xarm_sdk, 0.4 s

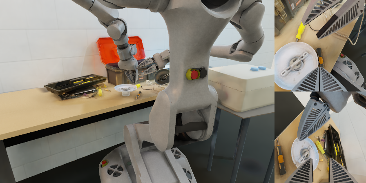R 513 -31 153, 22 87 -44, 54 27 80, 38. L 445 30 106, 30 -34 -89, -73 -68 2, 0. Camera -496 372 406, 88 -34 -34, -36 -93 0
right.set_servo_cartesian([513.2, -31.2, 152.8, 118.7, -24.2, 153.1])
right.set_gripper_position(270)
left.set_servo_cartesian([445.4, 29.6, 106.5, 178.8, -27.0, -46.6])
left.set_gripper_position(0)

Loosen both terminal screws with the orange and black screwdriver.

right.set_servo_cartesian([513.3, -31.2, 152.9, 118.7, -24.2, 153.1])
right.set_gripper_position(266)
left.set_servo_cartesian([437.1, 30.6, 93.6, 179.6, -29.9, -43.5])
left.set_gripper_position(106)
